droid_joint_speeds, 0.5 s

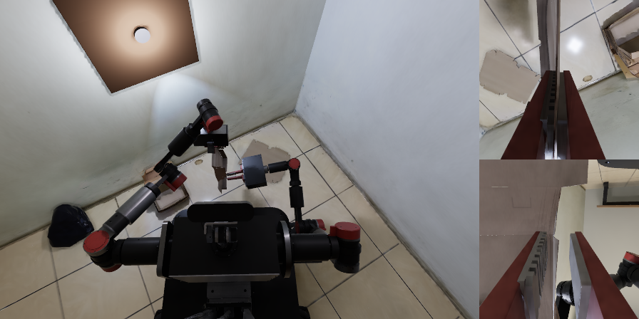R joints 125 -95 -91 -74 77 97 108, 349 -3 449, -10 98 -18, -99 -11 0, 14. L joints -163 -121 127 -62 -35 129 117, 430 65 548, 1 0 -100, 1 100 0, 1. Camera -129 -40 1490, 48 -1 -88, -2 -100 0

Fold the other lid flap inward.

[0.00, 0.02, 0.01, -0.01, 0.01, 0.02, 0.00, 0.79, 0.00, 0.00, 0.00, 0.00, 0.00, 0.00, 0.00, 1.00]
